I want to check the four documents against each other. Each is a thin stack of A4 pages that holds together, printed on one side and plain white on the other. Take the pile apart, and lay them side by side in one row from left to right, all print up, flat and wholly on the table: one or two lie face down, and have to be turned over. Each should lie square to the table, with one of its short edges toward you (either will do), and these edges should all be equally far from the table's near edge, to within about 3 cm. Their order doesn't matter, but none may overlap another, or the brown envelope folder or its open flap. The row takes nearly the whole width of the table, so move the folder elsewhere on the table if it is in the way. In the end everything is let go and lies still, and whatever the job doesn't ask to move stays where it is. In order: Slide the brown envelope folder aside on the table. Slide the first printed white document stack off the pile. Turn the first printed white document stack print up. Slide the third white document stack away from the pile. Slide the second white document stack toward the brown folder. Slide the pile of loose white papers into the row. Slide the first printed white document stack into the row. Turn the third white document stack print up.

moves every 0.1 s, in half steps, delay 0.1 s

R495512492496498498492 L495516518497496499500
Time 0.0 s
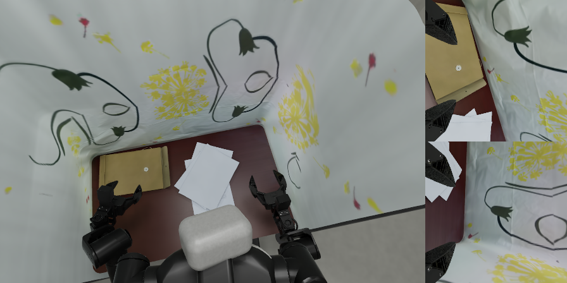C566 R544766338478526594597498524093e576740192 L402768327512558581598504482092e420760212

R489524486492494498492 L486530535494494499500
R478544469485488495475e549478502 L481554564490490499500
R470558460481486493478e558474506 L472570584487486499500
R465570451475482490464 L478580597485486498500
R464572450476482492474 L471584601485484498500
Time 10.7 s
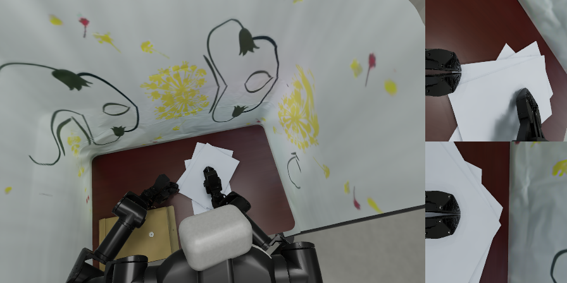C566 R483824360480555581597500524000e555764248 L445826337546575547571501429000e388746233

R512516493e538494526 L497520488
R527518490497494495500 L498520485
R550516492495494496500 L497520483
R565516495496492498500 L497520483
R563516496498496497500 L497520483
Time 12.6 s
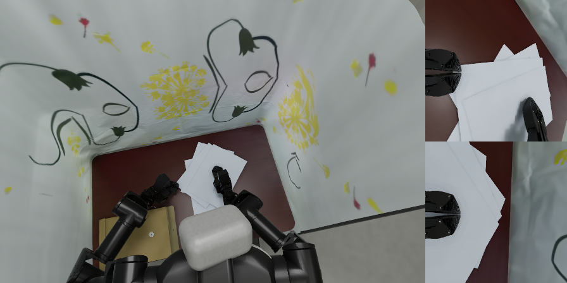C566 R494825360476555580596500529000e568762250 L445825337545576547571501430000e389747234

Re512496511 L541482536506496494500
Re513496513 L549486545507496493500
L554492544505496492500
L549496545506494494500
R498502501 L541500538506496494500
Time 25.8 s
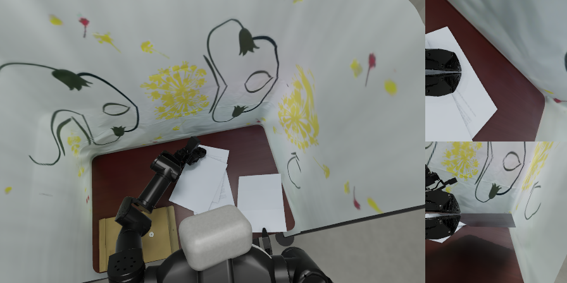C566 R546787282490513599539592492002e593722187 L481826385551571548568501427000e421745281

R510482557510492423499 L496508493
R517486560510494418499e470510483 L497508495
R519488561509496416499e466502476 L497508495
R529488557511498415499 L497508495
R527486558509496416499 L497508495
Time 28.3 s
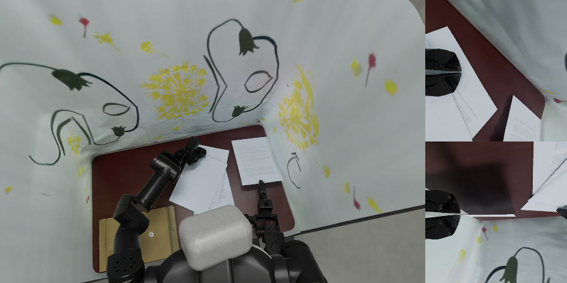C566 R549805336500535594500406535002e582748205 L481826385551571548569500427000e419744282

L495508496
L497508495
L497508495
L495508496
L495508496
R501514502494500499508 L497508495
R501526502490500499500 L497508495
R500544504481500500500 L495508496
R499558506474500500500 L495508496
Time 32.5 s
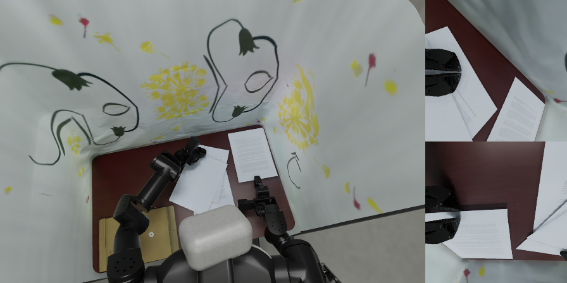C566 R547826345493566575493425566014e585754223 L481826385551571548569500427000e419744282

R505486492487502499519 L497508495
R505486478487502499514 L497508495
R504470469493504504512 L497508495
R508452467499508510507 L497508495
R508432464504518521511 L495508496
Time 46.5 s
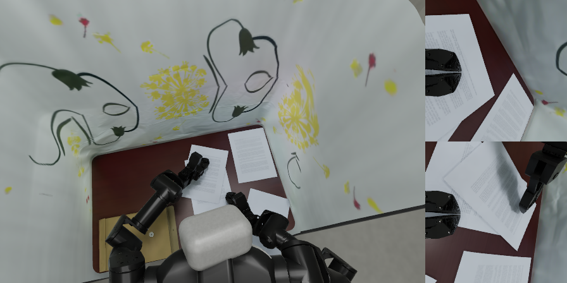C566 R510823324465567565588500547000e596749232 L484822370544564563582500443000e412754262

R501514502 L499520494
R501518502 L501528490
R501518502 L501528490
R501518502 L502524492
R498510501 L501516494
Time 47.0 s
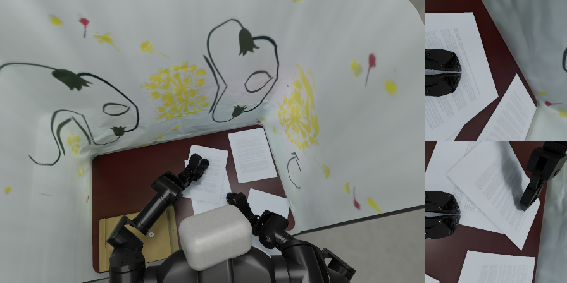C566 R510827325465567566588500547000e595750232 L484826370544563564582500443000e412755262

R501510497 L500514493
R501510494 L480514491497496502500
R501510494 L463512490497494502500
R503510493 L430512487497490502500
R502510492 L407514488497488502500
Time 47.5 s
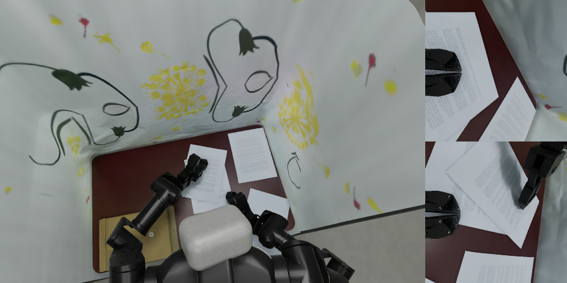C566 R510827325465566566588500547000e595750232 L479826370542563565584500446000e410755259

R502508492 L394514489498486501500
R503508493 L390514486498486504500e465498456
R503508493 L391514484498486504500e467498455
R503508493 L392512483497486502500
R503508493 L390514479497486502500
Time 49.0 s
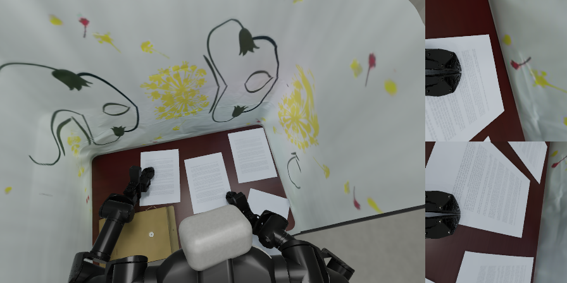C566 R510827325465566566588500547000e595750232 L402826359515562577598499482000e388746233

R502508492 L394514467495484503500e492492472
R503508493 L396514466495486503500e494494475
R503508493 L396514466496484500500
R503508493 L402514467496486500500
R502508492 L403514466497486502500
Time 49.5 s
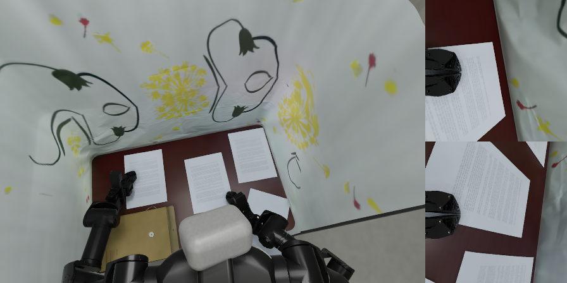C566 R510827325465566566588500547000e595750232 L380826354506563578600499493000e385744229

R503508493 L425514471497490502500
R503508493 L445514476496492500500
R503508493 L469514481496496500500
R503508493 L486514485
R503508493 L497514488
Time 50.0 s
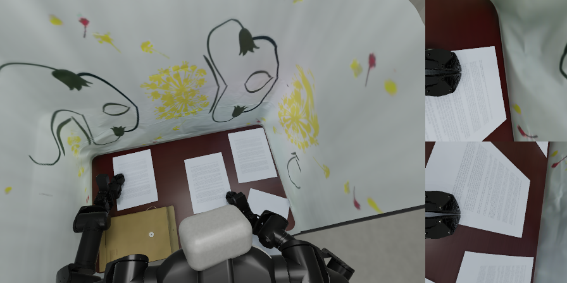C566 R510827325465566566588500547000e595750232 L369826352502563578600500498000e384742228

R503508493 L499512487
R503508493 L499512487
R502508492 L500514488e507506496
R502508492 L500514488e507506496
R502508492 L501512490
R503508493 L503512489
R503508493 L503512489
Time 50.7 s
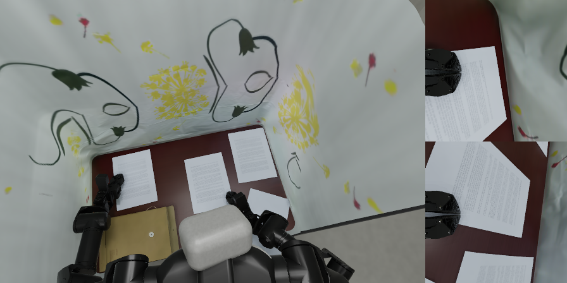C566 R510827325465566566588500547000e595750232 L368826352501563578600500498000e384743228

R503508493 L493512488
R502508492 L485512488
R502508492 L467512485496502500500
R502508492 L452512483496504500500
R502508492 L439512482497504502500
R502508492 L439512482497504502500
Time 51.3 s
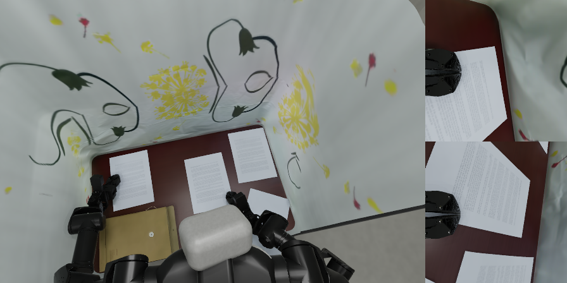C566 R510827325465566566588500547000e595750232 L361826351505563578600499495000e383741230

R502508492 L442512482
R503508493 L442514482497504502500
R503508493 L445512485497504502500
R503508493 L444512483496504500500
R502508492 L458512486
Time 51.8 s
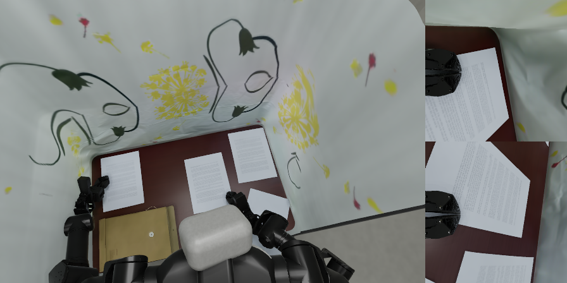C566 R510827325465566566588500547000e595750232 L348826349509563578599500489000e381740235

R502508492 L465512486
R502508492 L485512488
R503508493 L495512489
R503508493 L499512491
R503508493 L499512491
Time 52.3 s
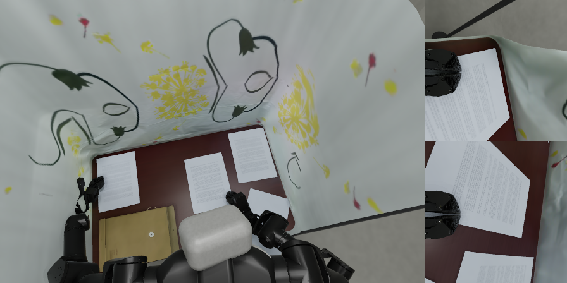C566 R510827325465566566588500547000e595750232 L343826348508563577599500490000e381739238

R503508493 L501512490
R502508492 L501512490
R503508493 L501512490
R503508493 L501512490
R503500493 L502504492
R503490493 L502496492
R512474504498502501500 L515482490498502501500
R519460519501504502500 L526468496498504501500
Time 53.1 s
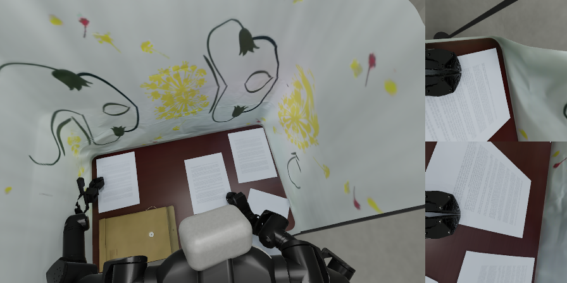C566 R511824326465567566588500547000e596749233 L345825346508565576600500490000e379737234

R546460551506510501500 L566464499500510500500
R566466574507514503500 L595466501503512501500
R587478594509518504500 L627478496500516500500
R594486604511520503500 L638482494500516500500
R597500602510520501500 L640480497502518499500e513510464
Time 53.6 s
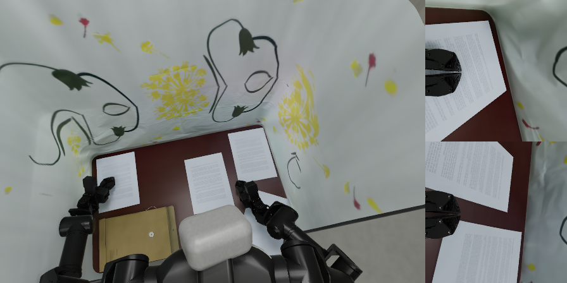C566 R530818346473561574594500534000e598748236 L371819345515565575598501480000e378735225

R593504602511518503500 L643482495502518499500e519516469
R584514592508514502500 L644484499502514499500
R574520581507512503500e477518524 L645488498502516499500
R554516560504508502500e477516519 L648494495501518497500
R538516542503506501500 L647498493501516497500
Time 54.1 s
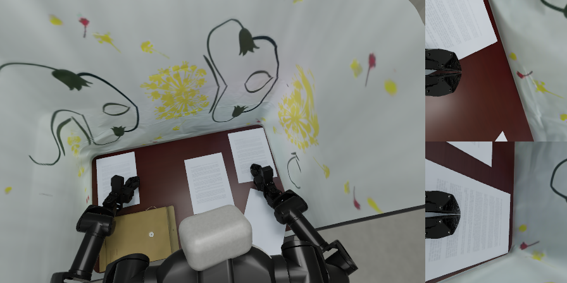C566 R546822364480557579597500525000e596750241 L401818344524565572595500469000e382739221

R519506523 L647496497502516499500e534538502
R505502508 L650496498502516499500e542542507
R498498501 L648492499502516496500
L647492497502516496500
L644494497502516499500
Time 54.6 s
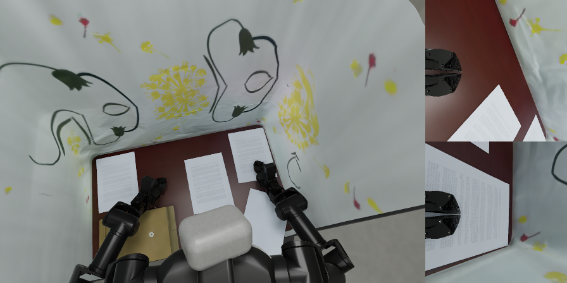C566 R549823367481556580597500523000e594751242 L436819343532565569590501457000e390747223

L647494497501516497500
L637496499502514496500e557542523
L628498500503512498500e562542520
L620504495501510497500
L611504496501508497500
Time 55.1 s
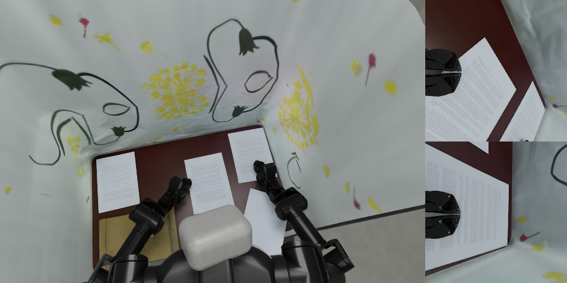C566 R548823367481556580597500524000e594751242 L468820342540564565585500447000e402756229

L599510497500506500500
L595510497500506500500
L575506500
L554504499501504497500
L526502500
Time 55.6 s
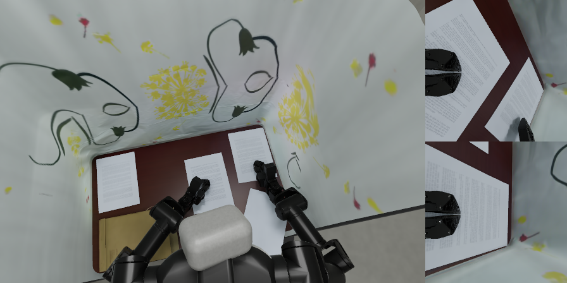C566 R548823367481556580597500524000e594751242 L488823341543565563583500444000e413761233

L510498501e512504497
L502496503e510504496
hold
hold
hold
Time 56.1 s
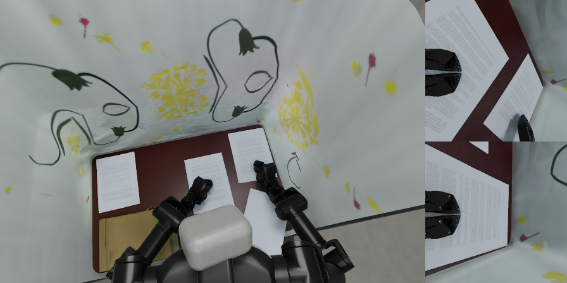C566 R548823367481556580597500524000e594752242 L489822341543564563583500444000e415762233

hold
R500504500 L501504502
R498510501 L503508501
R497520499 L504518500
R496524500 L506524499
R498520501 L506524499
R499518503 L503520501
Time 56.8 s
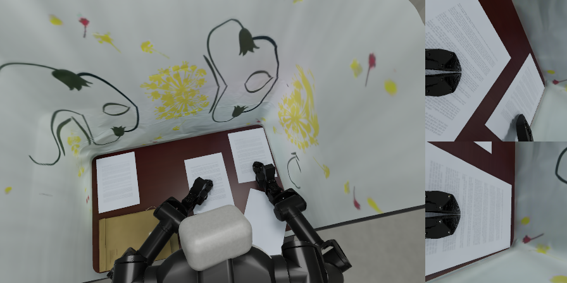C566 R548827367480556581597500524000e592753243 L489826341543564564583500444000e416762234

R499512503 L503512501
R502512499 L500514496
R502512496 L487512501
R502512496 L475512506
R489512490 L450512518
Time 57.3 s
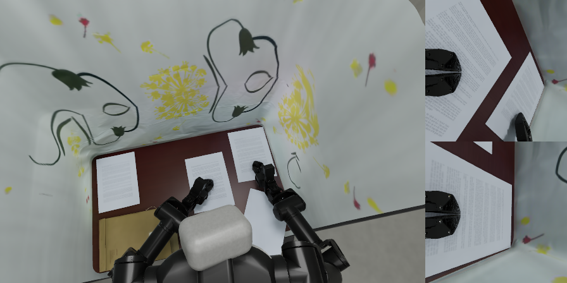C566 R547827368481555581597500523000e591754243 L488826343545563564582499443000e414761235

R476512484 L431512525
R449512475 L419514532499500506500
R435512468496498500500 L419512532
R424512462496496500500 L414512533
R424512462 L416512532498500504500
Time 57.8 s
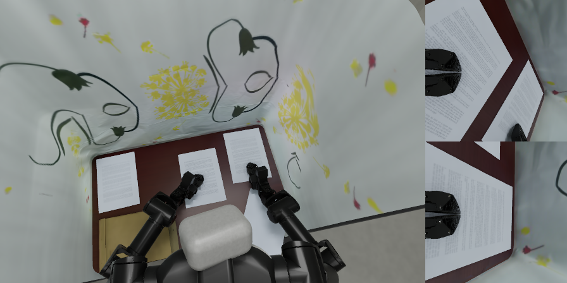C566 R535827363480555581597499524000e586756241 L472826351546563563581499442000e407758238

R422512462496496500500 L415514523
R419512461496496500500 L412512518
R423512464497496499500 L412512506498500504500
R421512460 L409514498
R423512461496496500500e460516485 L409514494e473486484
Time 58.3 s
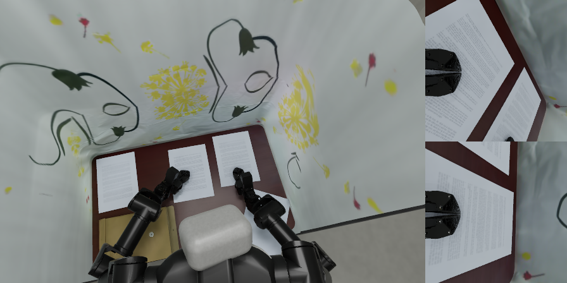C566 R518827357479555581597499526000e580759240 L455826355546563563581500441000e400755239

R421512460496496500500 L412512492497500502500e477488482
R425512464 L414512490
R428512465497496499500 L415514492498500504500
R444512471 L434514492
R460512478 L450512491
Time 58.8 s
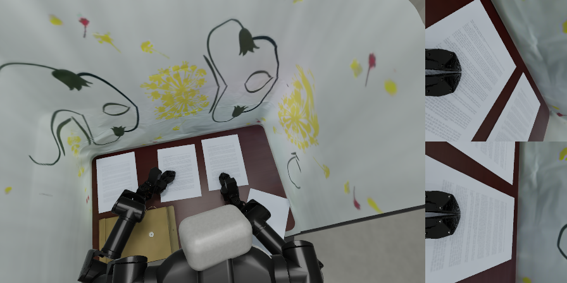C566 R500827350476555580596500528000e572762238 L437826354547563562580500440000e394751236

R482512486 L470512490
R494512490 L483512492
R501512494 L493512493
R501512494 L493512493
R501512494 L493512493
R503512493 L493512493
R503510493 L493512493
R503510493 L493512493
R493512493497498499500 L486512492
R485510491 L478512491
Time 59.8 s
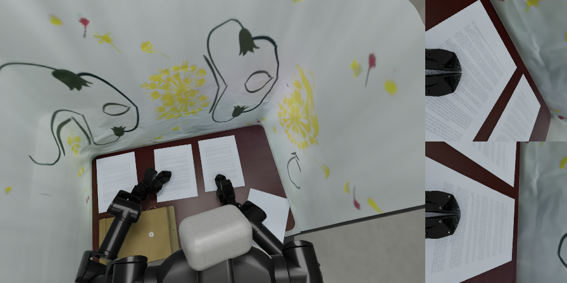C566 R497827349476555580596500529000e569762238 L434826354547563562580500440000e392750235

R465510486497494499500 L460512489498496501500
R453512482496492498500 L449512490
R445512480496492498500 L440512488497496502500
R445510480497492499500e489502524 L437512490497494502500
R445510480497490499500e493502526 L439512489497494502500
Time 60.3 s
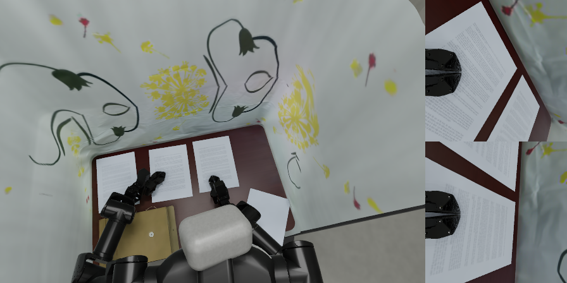C566 R486827347472555579594500533000e565763240 L424826353545563563581500442000e390748234

R449512483499490498500 L443512488497496502500
R460512485497494499500 L455512488
R472512485 L466512491497496502500
R489512490e502500515 L480512491
R497510492e509498514 L489512493
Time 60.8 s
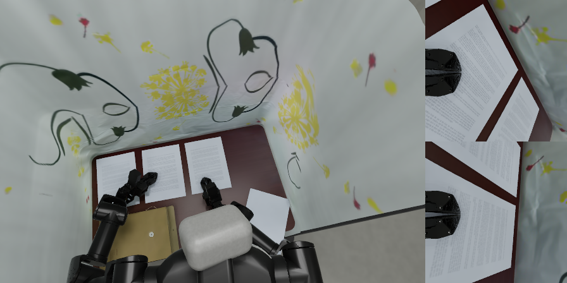C566 R477827345469555578593501537000e563764243 L416826352544563564583500444000e388746233

R501510494 L493512493
R501510494 L493512493
R501510494 L493512493
R503510493 L493512493
R503510493 L493512493
R501510494 L493512493
R503502493 L493504493
R503494493 L493498493
R510480489497500499505 L492484491497500502514
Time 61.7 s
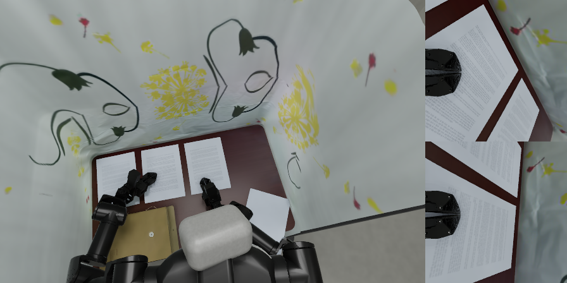C566 R478826343469556576593500538000e566763242 L415826351543564563583500444001e386745232

R515466483499504503505e529494494 L495470492498500501507
R539458461496514509507 L488460489499500503516
R557462436494520513507 L481462481496500505511
R573468414492526517508 L473466472494502506529
R584470405490528518507 L471464469493502507524
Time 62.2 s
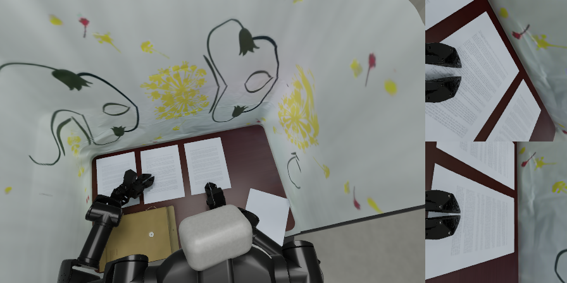C566 R488817332474556579596509525004e574759232 L411819346541568561583500444021e381739229

R588474400488528519508 L466464465493500507536
R589472401488530519506 L467458466493502507526
R588474400488530519508e543434392 L466460465493502507536
R587474398490530518506e540424395 L467458466493502507525e478462476
R587480394491532520509 L468474464493500507529
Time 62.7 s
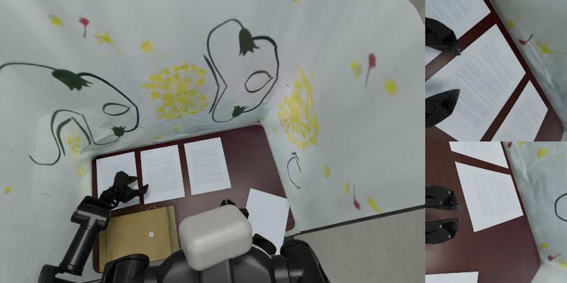C566 R510810308485559579596528497015e586746207 L402811336537576554583500444071e374730223

R583484391491532522507 L468484464494500506518
R576494384494532528509 L474500467495502503514
R572500382497534533506 L480508475497502502507
R570512371497534533509 L489506490
R568512372497534533507 L494502499
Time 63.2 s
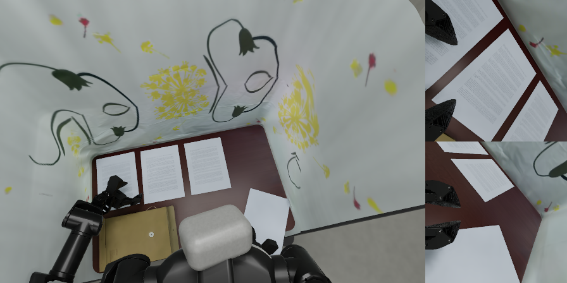C566 R530805282493557582579553470025e591726188 L396811329535579551583500444092e372725219

R563514371497534533509e479434447
R563512375498534534506e482442460
R556518382499538536510
R547522395501538539507
R522536422504536545512
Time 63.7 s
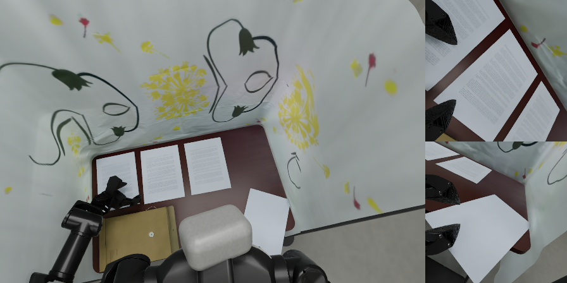C566 R545809253502555584543575450038e587714179 L396811329535579551583500444092e372725219

R508528460504522528509
R502534473507528533507
R502550477509532541508
R508560483508530535506
R511546503507518519505
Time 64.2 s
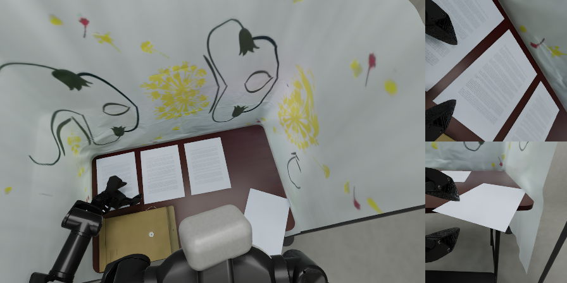C566 R546821243505551586499586449051e583716178 L396811330535579551583500444092e372725219

R508536509503508508500
R504518510
R504506507
hold
hold
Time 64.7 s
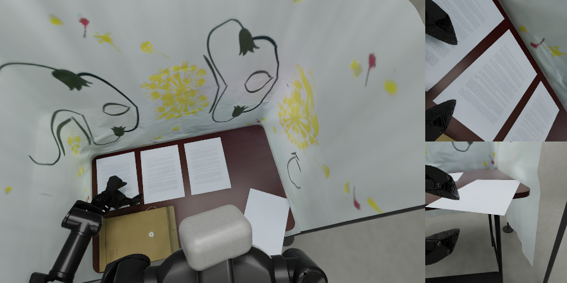C566 R546824244506551586496586449052e581719179 L396811330535579551583500444092e372725219

hold
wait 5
R501502509
R503502519
R506506536500500500494
R508506550502500499494
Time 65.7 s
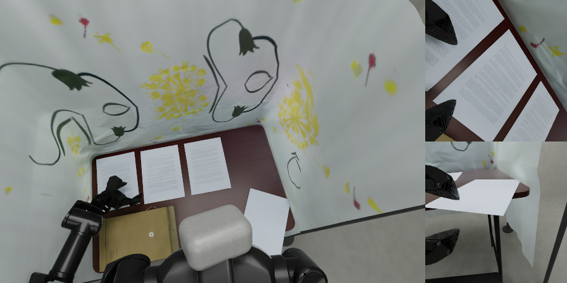C566 R547826247506552586496586449051e582721180 L396811330535579551583500444092e372725219

R508504554502500499484
R508504550502500499486
R506502539502500499475
R503502531502500499481
R502500518500500500475
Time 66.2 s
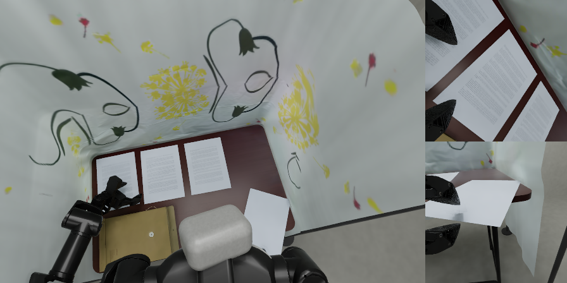C566 R548827258506551586496586449022e583724182 L396811330535579551583500444092e372725219

R502498511500500500483
R500498504500500500482
R501500502500500500487
R501500502500500500488
R500500500500500500488
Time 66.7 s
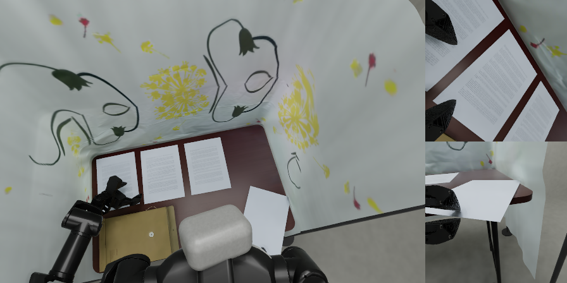C566 R549827259506551586496586450013e584724182 L396811330535579551583500444092e372725219

hold
R499482503506496499490
R499466506513494499490
R499440510522490498490
R497420514528486496490
R498402527531482493492
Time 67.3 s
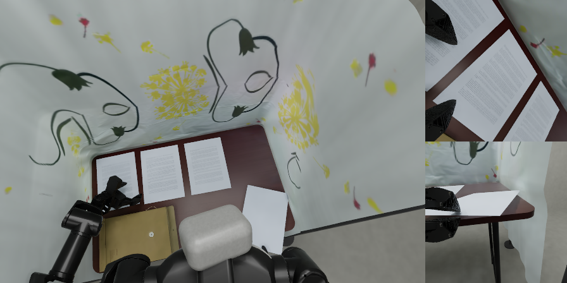C566 R548815262501536593501593464006e586722182 L396811330535579551583500444092e372725219

R497394537530480488495
R498392549529482479500e517472497
R496394554528484473500e511476495
R501420558522486456500
R502444560515488441500
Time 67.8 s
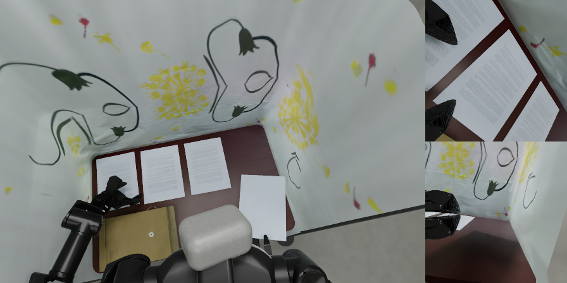C566 R548790275490514599528595489002e590717183 L396811330535579551583500444092e372725219

R503466562513492430499
R504480559511494424499
R508488561511494420499
R512488561510496418499
R515488561509496416499e454506479
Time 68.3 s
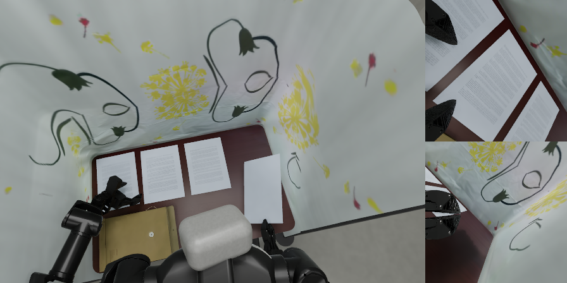C566 R547784292491511599587549502002e584722182 L396811330535579551583500444092e372725219

R518486562509496416499
R518486562509496416499
R512488561507496418499
R506492562506496419499
R501494561506494419499e511516514
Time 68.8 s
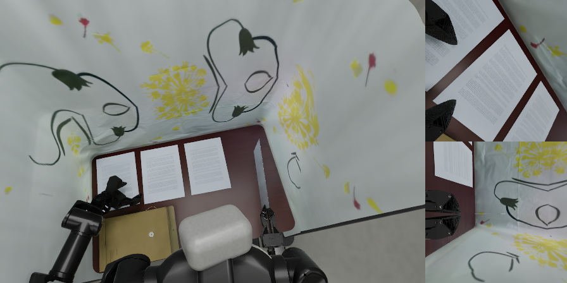C566 R548784305494512599598481508002e578725180 L396811330535579551583500444092e372725219

R495496560503492418499e521520522
R486494561501490419499
R485494559502492421499
R485496559502492421499
R484502557500492425499e506550543
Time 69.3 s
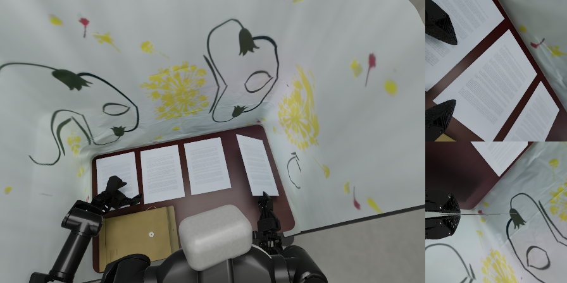C566 R548785320497516599555418514002e578732186 L396811330535579551583500444092e372725219

R485508555497492428499e511554552
R480530548493490443499
R485554540487492456499
R492572533483492468499
R495578529479494478499
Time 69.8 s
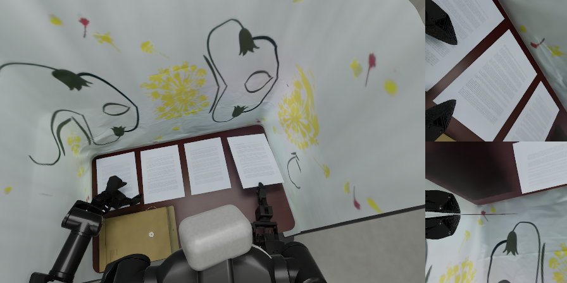C566 R545795331499525597509404525002e578743196 L396811330535579551583500444092e372725219

R499566522482496483499
R498544515488496489499e510520534
R500524507494498494499e511508521
R498510501
R498508497
